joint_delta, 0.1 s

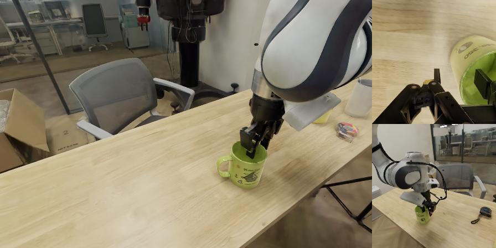R joints 6 28 -3 -136 4 164 -5, 498 14 74, 0 0 -100, -6 100 0, 46. Camera 285 347 415, 71 -40 -58, -52 -85 -4

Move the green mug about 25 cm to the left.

R515389482472483417513499
